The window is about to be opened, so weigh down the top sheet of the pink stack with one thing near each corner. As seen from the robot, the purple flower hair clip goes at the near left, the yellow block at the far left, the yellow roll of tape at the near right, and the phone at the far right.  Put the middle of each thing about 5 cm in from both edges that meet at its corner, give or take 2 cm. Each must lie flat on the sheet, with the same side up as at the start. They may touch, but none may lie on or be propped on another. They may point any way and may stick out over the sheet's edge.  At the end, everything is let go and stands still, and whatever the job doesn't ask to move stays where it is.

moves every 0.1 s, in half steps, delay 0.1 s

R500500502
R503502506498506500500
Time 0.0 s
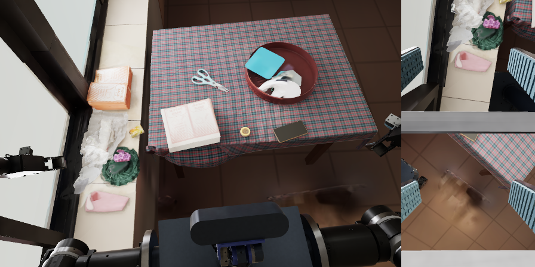C563 R629704349497596529570482569085 L382702324497595532598497518085

R507504513498512498500
R510506519498518498500
R511506525496522498500
R513508532496526498500
R512510537496530496500
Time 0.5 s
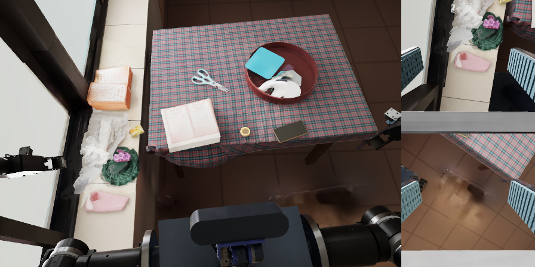C563 R632705355502596527581483556085 L382702324497595532598497518085

R513514544496534496500
R513518548497536494500
R513522552497538492500
R508526553499538492500
R506530559501542492500
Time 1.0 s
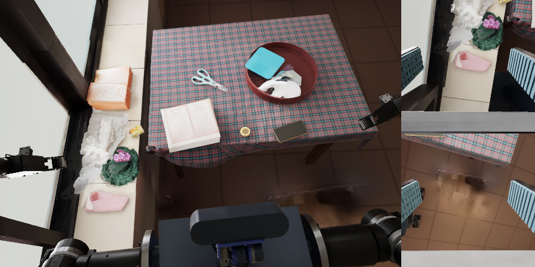C563 R635710368515597521595480524085 L382702324497595532598497518085

R504534561503544490500
R499540562503544488500
R493546562505542488500
R489552563507542489500
R486558561509540489500
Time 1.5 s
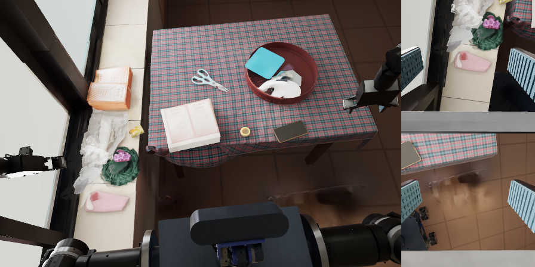C563 R636721385532594515594471481085 L382702324497595532598497518085

R480564558511540489500
R472570555513540487500
R468574551515538488500
R463578546517534490500
R460580540517532490500
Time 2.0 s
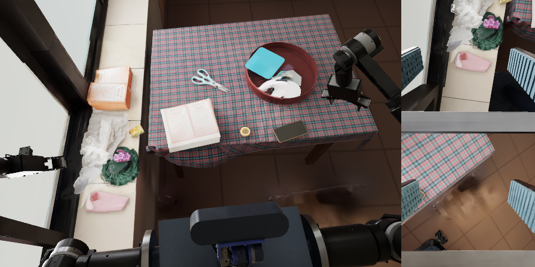C563 R630739399546588513576469444085 L382702324497595532598497518085

R456584534517530490500
R451586527519528492500
R448586521521526494500
R446586514519524494500
R447584508519522494500
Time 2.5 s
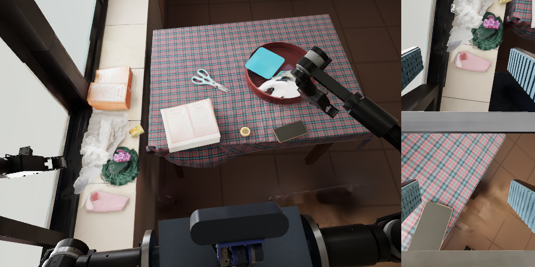C563 R618760406556582514555477419085 L382702324497595532598497518085

R447578503519520496500
R446576498518516498500
R448570495516516500500
R453562491514514499500
R455556489514512499500
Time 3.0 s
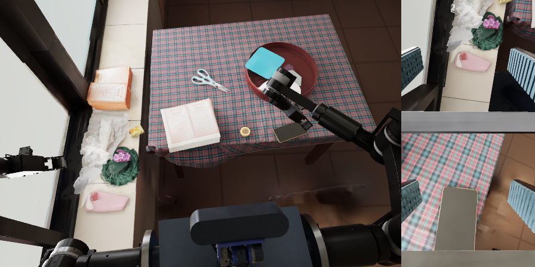C563 R605779406560578517539490408085 L382702324497595532598497518085

R461548488512510499500
R467542488510508501500
R473532491508506501500
R481522492506504501500
R488512495
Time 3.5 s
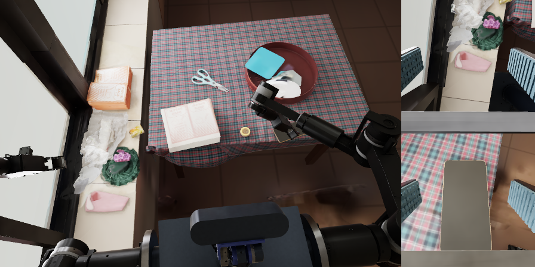C563 R598788403561577519532499405085 L382702324497595532598497518085

R496504500
hold
hold
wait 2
R506508503
R512514503
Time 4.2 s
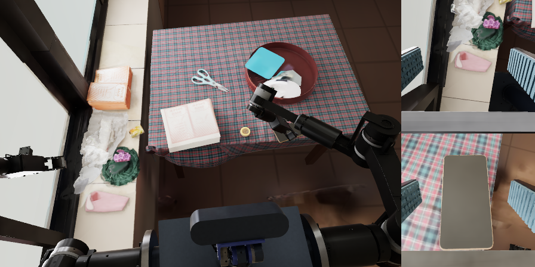C563 R597790403561577520532499405085 L382702324497595532598497518085

R514518503
R514518505502498500500
R512520503
R510522501
R506522501
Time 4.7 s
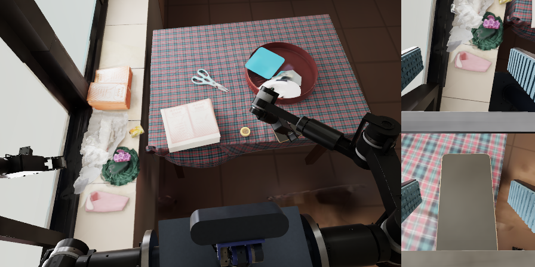C563 R600795404560577521533500406085 L382702324497595532598497518085

R502522500500498500500
R502524500
R500524500
R500514500
R498508500
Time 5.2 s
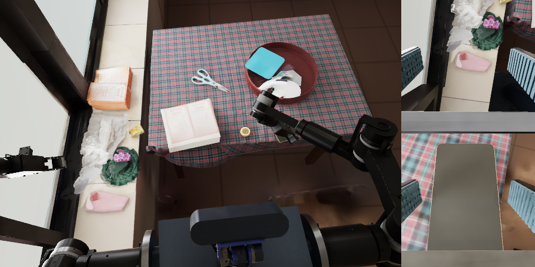C563 R601800404560577522534500406085 L382702324497595532598497518085

R500508500
R500506500500500500494
R500502500500500500494
R500500500500500500488
R500500500500500500488
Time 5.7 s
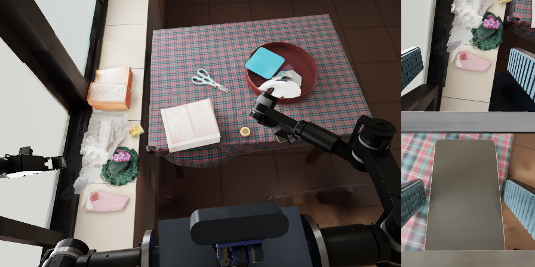C563 R601801404561577522534500406076 L382702324497595532598497518085

R500500500500500500488
R500500500500500500488
R500500500500500500494
R498500500500500500494
R500488500500500500494
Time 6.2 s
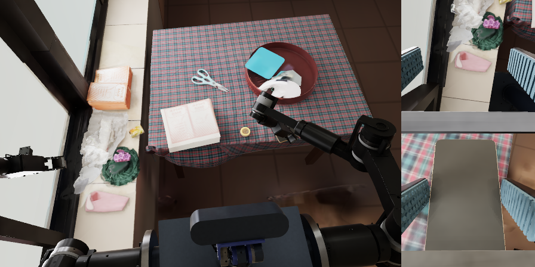C563 R601801404561577522533500406072 L382702324497595532598497518085

R500476500500500500504
R502472500
R502470502
R502470500
R502472500
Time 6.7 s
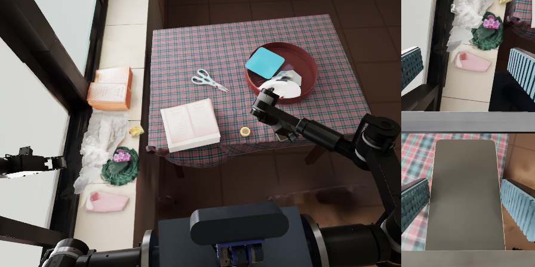C563 R601795404560577521533500406072 L382702324497595532598497518085

R502482500
R500492500
hold
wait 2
R494500503498498500500
R476502514498490502500
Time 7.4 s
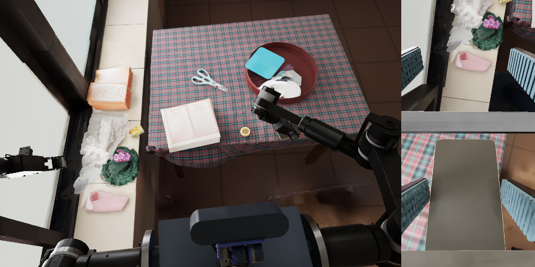C563 R601793404560577521534499406072 L382702324497595532598497518085

R451504525495478506500
R428506533493470507500
R405504542493462509500
R386500548493454509500
R372494549495448510500
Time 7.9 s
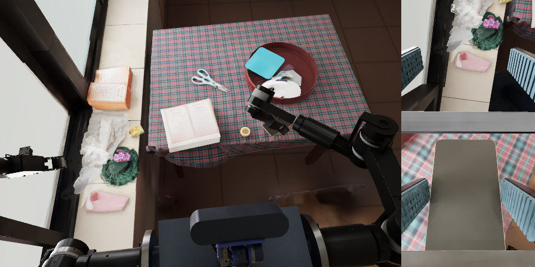C563 R580794414547582533562497421072 L382702324497595532598497518085

R354490549495442510500
R346484546497442508500
R339474539501440506500
R335466535506438505500
R338462529508438505500
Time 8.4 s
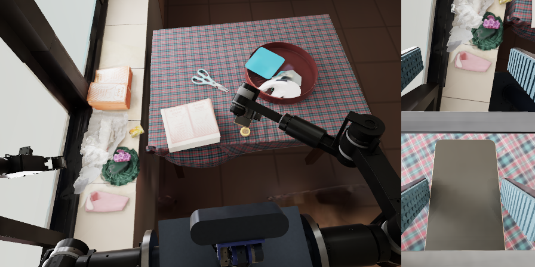C563 R539789426517585550595500468072 L382702324497595532598497518085

R347458520508442503500
R354454513510448501500
R371454506512454499500
R385456502512458499500
R407462500512466501500
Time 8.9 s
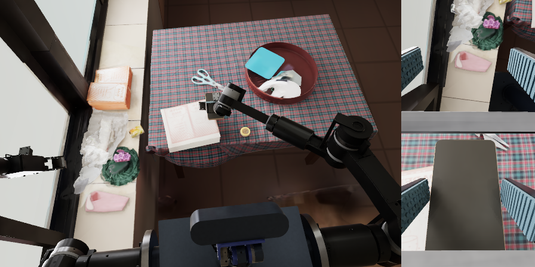C563 R502777430490579560599500516072 L382702324497595532598497518085

R434474499508478501500
R462484498504488500500
R484492498
hold
hold
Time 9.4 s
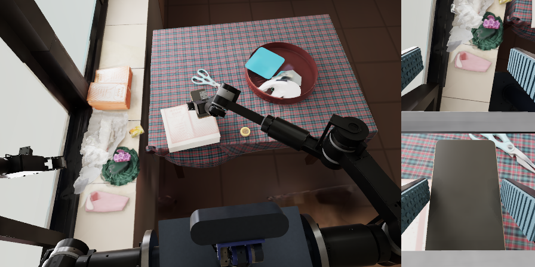C563 R492773429483577561596500527072 L382702324497595532598497518085

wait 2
R498510498
R498520500
R500522502
R498524498
R498522498
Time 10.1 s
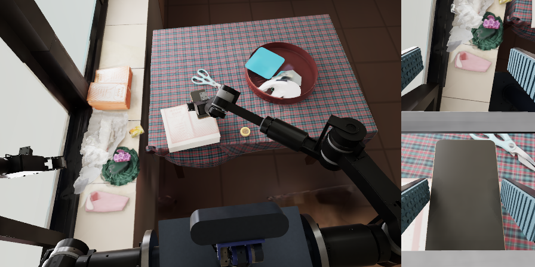C563 R492777430483577562596500527072 L382702324497595532598497518085

R498524498
R500524500
R500524498
R500522498
R500522500
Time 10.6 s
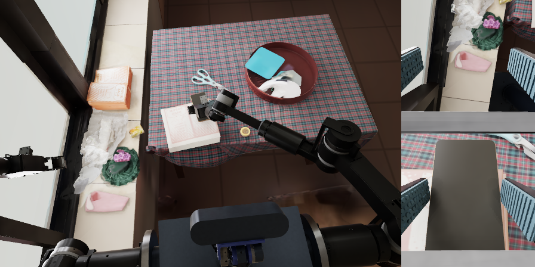C563 R492783430483577562596500527072 L382702324497595532598497518085

R500518500
R498512498
R498506498500500500514
R500502500500500500513
R500500500500500500511
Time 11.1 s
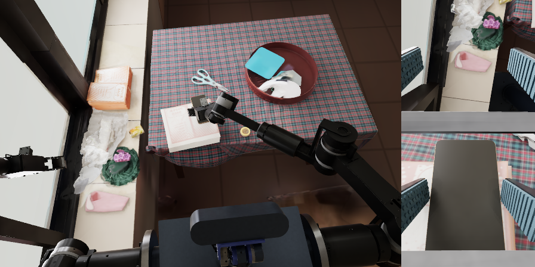C563 R492786430483577562596500527080 L382702324497595532598497518085

hold
hold
hold
hold
R500488500
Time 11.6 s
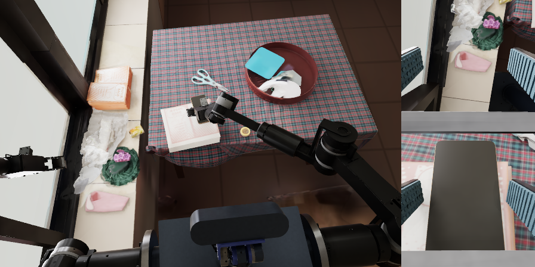C563 R492786430483577562596500527083 L382702324497595532598497518085

R500476500
R500472502
R502472502
R502470502
R502472502
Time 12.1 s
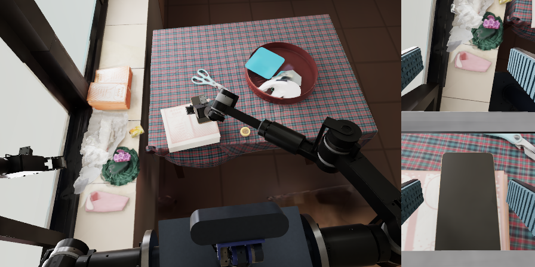C563 R492779430483577562596500527083 L382702324497595532598497518085

R502472500
R500482500
R500482502
R500476500
R502472502
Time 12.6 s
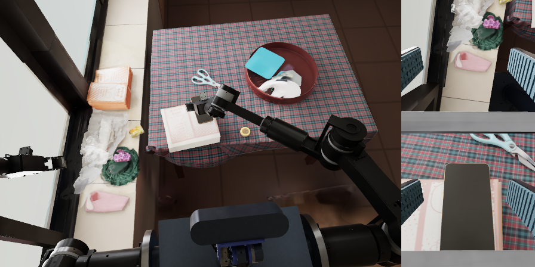C563 R492773430483577562596500527083 L382702324497595532598497518085

R502470500
R502470500
R500470502
R500472502
R500482500
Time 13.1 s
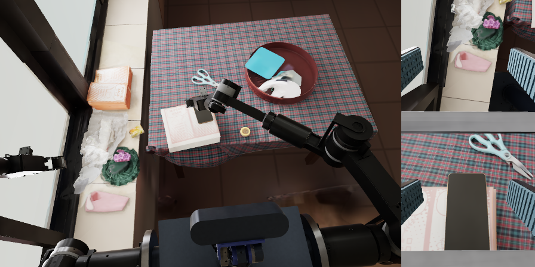C563 R492766430483577562596500527083 L382702324497595532598497518085

R502494500
R502500500
hold
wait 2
R506504501
R526518499496496498500
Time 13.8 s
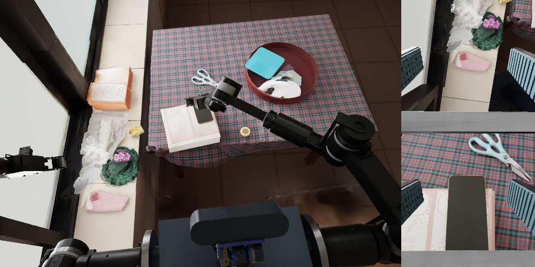C563 R492765430482577562596500527083 L382702324497595532598497518085

R553536497492492495500
R575552490490490495500
R596560482488490495500
R612566472487488493500
R615566456485486492500
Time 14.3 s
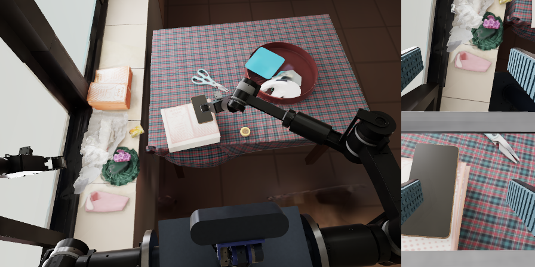C563 R512778425481583553593497538083 L382702324497595532598497518085

R621564444485486494500
R614556434484486496500
R596544430486488497500
R583536434488492497500
R562526448492494497500
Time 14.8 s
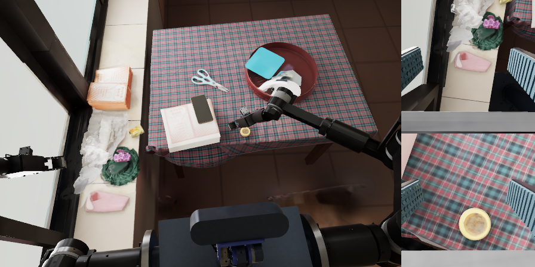C563 R539791408479590539587499549083 L382702324497595532598497518085

R538514468496496500500
R515506490
R504502498
hold
hold
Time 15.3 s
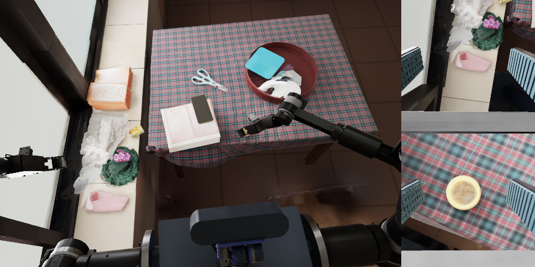C563 R544793404479590537586500551083 L382702324497595532598497518085

hold
R496510500500500500495
R494520501500500500495
R498526502500500500495
R498526500500500500493
R498520498500500500493
R498512500500500500494
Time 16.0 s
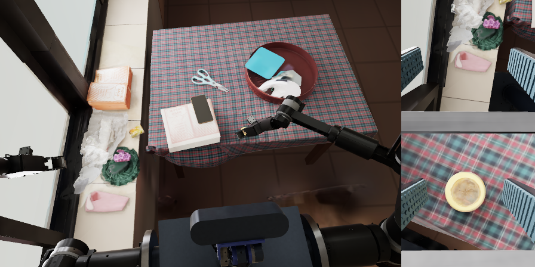C563 R543799404478590537586500551070 L382702324497595532598497518085

R500506500500500500493
R500502500500500500493
R500500500500500500493
R500500500500500500493
R500500500500500500493
